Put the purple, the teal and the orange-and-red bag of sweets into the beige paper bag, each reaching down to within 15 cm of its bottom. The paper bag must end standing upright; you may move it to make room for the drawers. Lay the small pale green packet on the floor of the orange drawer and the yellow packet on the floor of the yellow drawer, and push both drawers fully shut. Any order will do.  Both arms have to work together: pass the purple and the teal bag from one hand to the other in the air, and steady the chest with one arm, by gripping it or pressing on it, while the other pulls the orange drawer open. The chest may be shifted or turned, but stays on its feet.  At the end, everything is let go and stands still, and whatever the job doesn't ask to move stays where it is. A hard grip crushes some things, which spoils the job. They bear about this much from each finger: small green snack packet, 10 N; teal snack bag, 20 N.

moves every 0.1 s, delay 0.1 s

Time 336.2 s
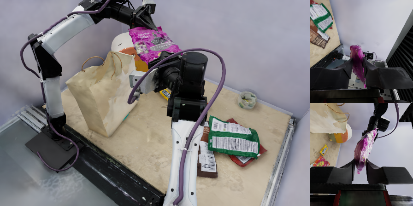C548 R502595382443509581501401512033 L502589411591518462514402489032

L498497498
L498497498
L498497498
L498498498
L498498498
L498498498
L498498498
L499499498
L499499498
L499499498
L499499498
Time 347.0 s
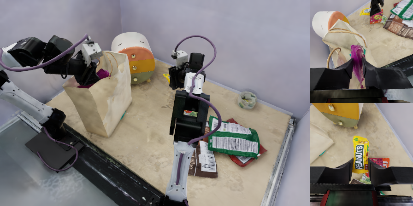C548 R521663437463550578591503541047 L446633402563557553548525416028

R502415494511517503490 L481516503489486510490
R503424495510515502490 L480516503491488509490
R504438497509510501490 L483513503495492507490
R504448497509507500490 L485508503497495506490
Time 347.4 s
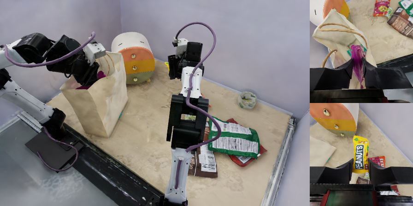C548 R520651436473547584596504528047 L443636402554566553555520419027

R504454497509504499490 L488505503499496505514
R503457497509502499490 L489504504500497505514
R502456497509501499490 L490503504501497504513
R501455498510501499490 L490503504501498505500
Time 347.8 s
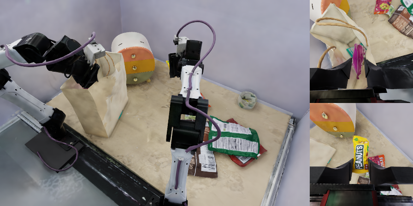C548 R521650436475548584597505525047 L443637402553567552556518419040

R501457498510501499490 L490504504501498505500
R501465499509500499490 L492503504501498504500
R502480501505500499490 L494502504501498503500
R502497504 L497501503
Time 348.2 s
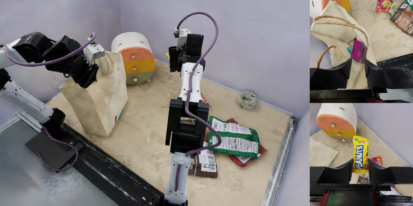C548 R521637434476540589597501525047 L441637403550568553557520420040

R502510505 L499500502
R502515504 L503496502505503498500
R502516503 L506492503510507495500
R502515503 L509489503514510493500
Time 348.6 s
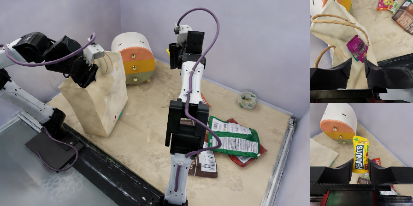C548 R521636435477539589597501525047 L440637403550568554557521420040

R501515503 L512488503516513492500
R501511502 L514488502517514491500
R500507501 L516487503518514491500
R500502500 L518486503519514491500
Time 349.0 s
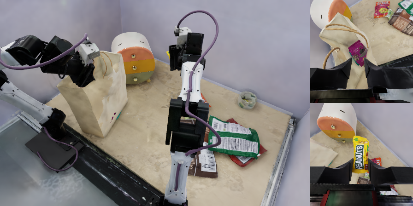C548 R521639436476541588597502525047 L440634404561556555550527418040

L520485502519514492500
L522482500519516492500
L525479497519518492500
L527471492517521493500
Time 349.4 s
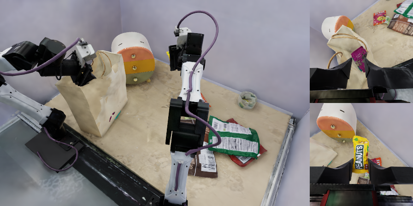C548 R521639436476541588597502525047 L443630405570544556542538418040

L529465486515523496500
L522462481504520499500
L515458477495517500500
L505456476485511500500
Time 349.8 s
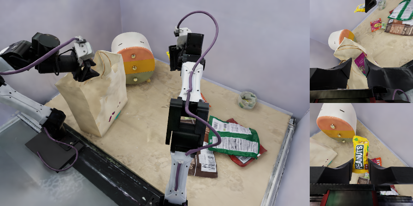C548 R521639436476541588597502525047 L447619403579538549532544416040

L495465475479507502500
L482467478476504502500
L472466480475502502500
L472479494479501501493
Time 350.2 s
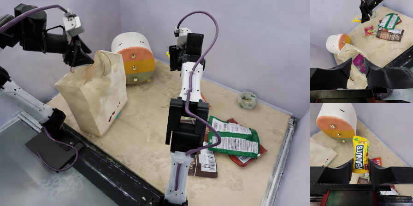C548 R521639436476541588597502525047 L444602398581543540530527409040

L475495506484500501493
L483516521489499502486
L492520524493503500486
L499525532496506496486
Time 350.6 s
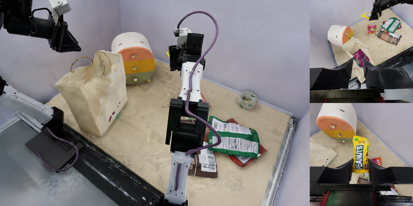C548 R521639436476541588597502525047 L431601409572549549549515414024

L507526540499509492486
L513533555502509488489
L517537566506508485490
L519541570509506485493
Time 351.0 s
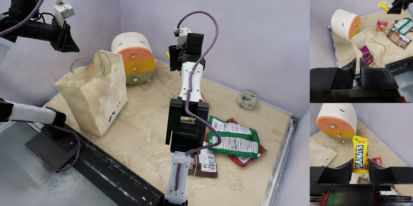C548 R521639436476541588597502525047 L426617427566553553560504420006

L518540572512502485495
L517528563514501487500
L515520556514500488500
L514503538512502490500
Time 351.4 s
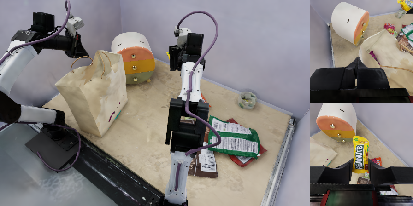C548 R521639436476541588597502525047 L427634445567547557565500424000

L512494522511503492500
L512488510509505494500
L511489503508505495500
L510494500505506496500
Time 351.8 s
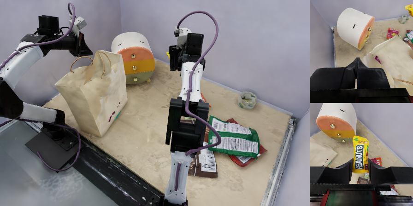C548 R521639436476541588597502525047 L428634452567542561566502425000

L509496499504506496500
L508497498503505497500
L506497499503504498500
L504497499502502499500
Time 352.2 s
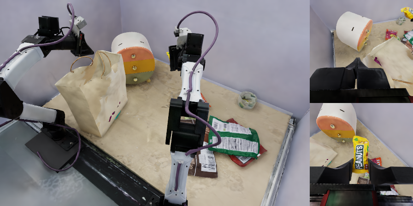C548 R521639436476541588597502525047 L429633452571539559563502423000

L502498499
hold
L500502499
L500503499
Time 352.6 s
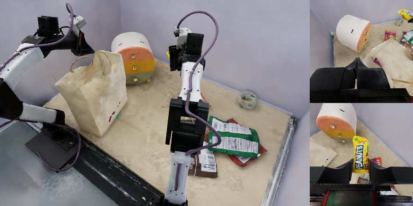C548 R521639436476541588597502525047 L430632452572537559563503422000

L500503500
L500503500
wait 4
L494491491499501501540
L489480481499503501540
L484462463499506502538
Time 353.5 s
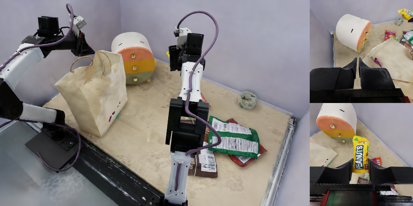C548 R521639436476541588597502525047 L429633450572539558562501422038

L481442448502510502507
L485437432503513504500
L490446419500516506500
L496465419496516507500
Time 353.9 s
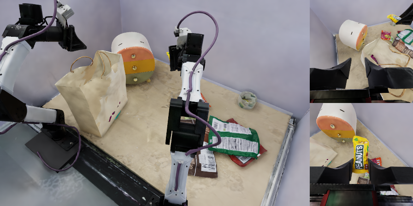C548 R521639436476541588597502525047 L424613437574537556558509419044

L499478423494515507500
L504495438493513507500
L508505451492511506500
L510509464494509506500
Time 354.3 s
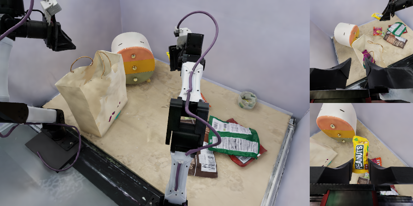C548 R521639436476541588597502525047 L424606417578542546546510412044

L508506472497506506500
L503503481498501505500
L501502488499497504500
L498500497499495503500
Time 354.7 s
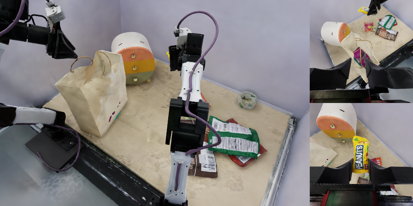C548 R521639436476541588597502525047 L428608408581547536535510407044

L497498502500494501500
L495497507501493500500
L496497507501494500500
L497496506502496500500
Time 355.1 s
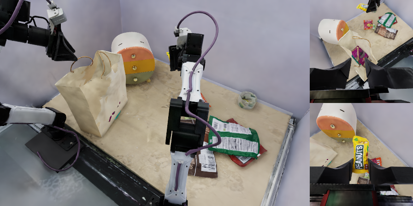C548 R521639436476541588597502525047 L428609407579549536536509407044

L498496505502497499500
L499496504
L499496503
L500497501
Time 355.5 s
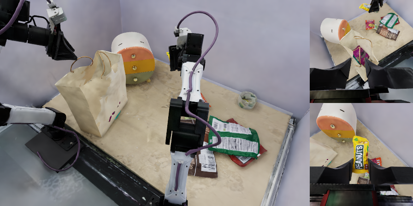C548 R521639436476541588597502525047 L428608409578549539540510409044

L501498499
L501498498
L501498498
L501499498
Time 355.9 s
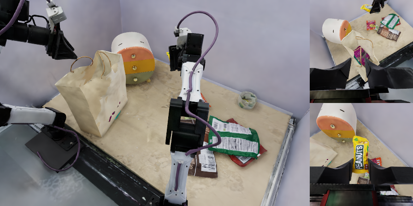C548 R521639436476541588597502525047 L428608409578548540540511409044

L501499498
L501499498
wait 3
L503503499499501503500
L505507500497501505500
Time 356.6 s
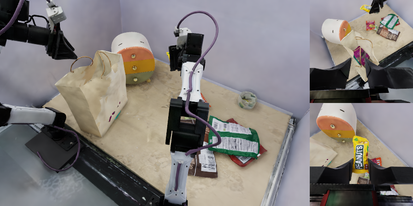C548 R521639436476541588597502525047 L428608409578548539539510409044

L508512501495501508500
L509517507494498510500
L509522512494496510500
L508525513494495509500
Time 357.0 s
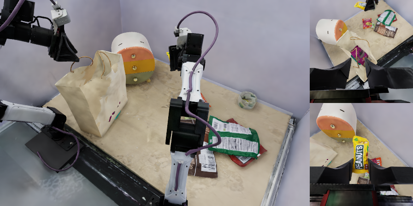C548 R521639436476541588597502525047 L432610406579554531531510405044

L506526514496494507500
L506527513497494505500
L505520511498495504500
L502512509500495502500
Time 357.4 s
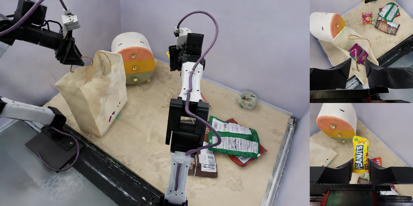C548 R521639436476541588597502525047 L433617408575559530532507406044

L500505508501496501500
L500505506500496501500
L500507505499497502460
L500508504499497502460
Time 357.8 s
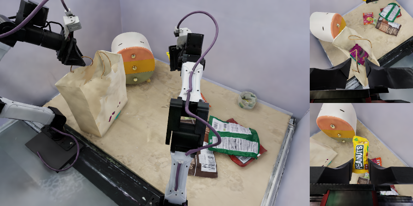C548 R521639436476541588597502525047 L434617409575558532534508406033

L500507504499498502468
L500505502
L500505501
L500505501
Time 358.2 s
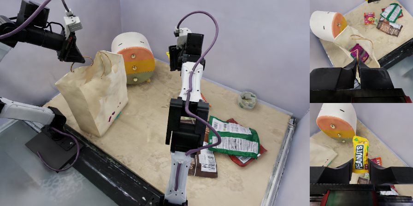C548 R521639436476541588597502525047 L434617410574558534536509407004

L500502501
L500499501
L500492501
L500485501
L500477500
L498471498
L497468494
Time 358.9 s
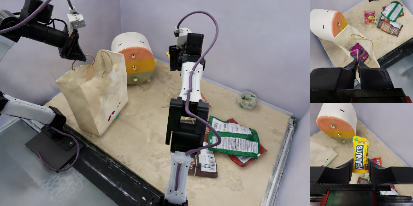C548 R521639436476541588597502525047 L435616412571563532536507407004

L498466491503500497497
L504470489505501495497
L509473488505500494497
L514477488505499493497
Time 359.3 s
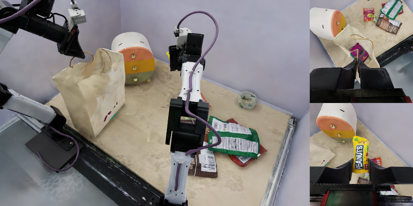C548 R521639436476541588597502525047 L436612408570565529533507406004

L517477490505497493497
L520476491505496492497
L523475493505494490497
L525473494505493489497
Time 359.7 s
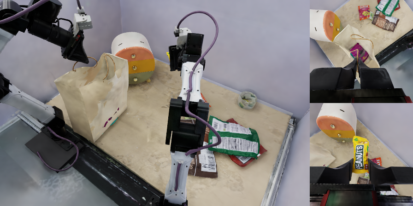C548 R521639436476541588597502525047 L441614402568568526529508405004

L528473494504493488497
L532473494503493488497
L534473493502494487497
L532475493502494487497
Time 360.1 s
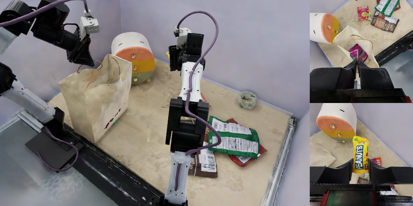C548 R521639436476541588597502525047 L448614398568568528529511405005

L530476494502495487497
L526479495501495488497
L523482496501495489497
L518484499501495489497
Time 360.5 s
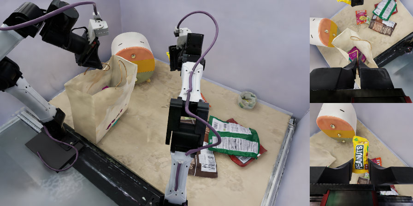C548 R521639436476541588597502525047 L456613394569566530530511405005

L514486500501496490497
L510486503501496491497
L508486504501497492497
L505486504501497493497
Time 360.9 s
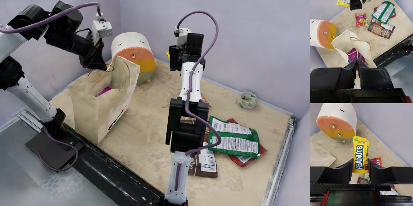C548 R521639436476541588597502525047 L458613393570565531532510406004

L505486504501498493497
L505486504501498493497
L505486504501498493497
L505487503501499494497
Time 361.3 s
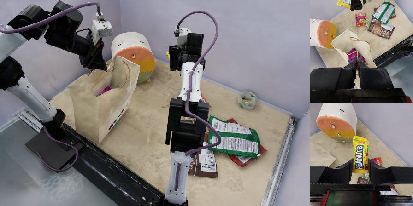C548 R521639436476541588597502525047 L459613393571564531533509406004

L503488503501499495497
L501490503502499496497
L499492502
L498493502
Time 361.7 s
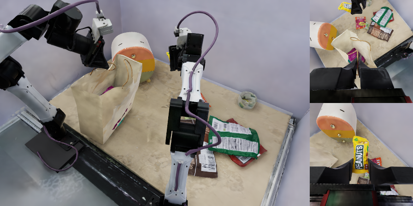C548 R521639436476541588597502525047 L460611394572561532534509406004

L498494501
L498495500
L498496500
L498498499
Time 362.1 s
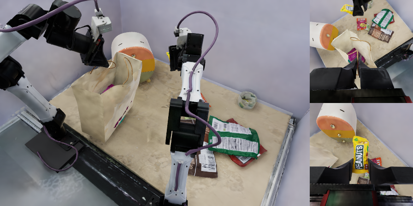C548 R521639436476541588597502525047 L460610394573560533535509407004

hold
L498500499
hold
hold
hold
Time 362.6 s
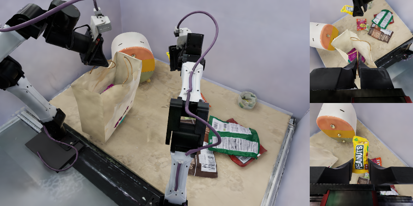C548 R521639436476541588597502525047 L460610394573559533535509407004

hold
L501502500
L501502500
L501502500
L503502499
L505502499
L511502497
L516502496
L522501494
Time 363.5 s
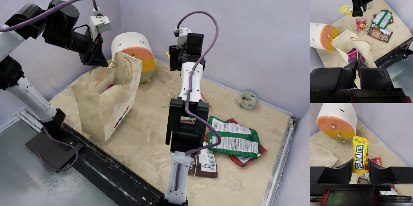C548 R521639436476541588597502525047 L461610393573560533534509406004

L525499493
L526498493
L526499493499498498497
L524502494498497498497
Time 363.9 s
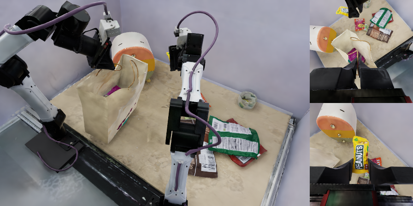C548 R521639436476541588597502525047 L468611391572561532532511406004

L523505495498497498497
L518508496498497497497
L514509497499497497497
L510510499499497498497
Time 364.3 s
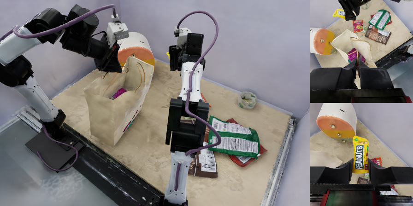C548 R521639436476541588597502525047 L473613389573560532532510406004

L505511500
L502507501
L501505502
L495505503
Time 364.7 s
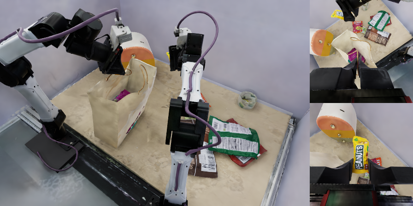C548 R521639436476541588597502525047 L475614389573560532533510406004

L491505504
L481506506
L473507508
L465508510
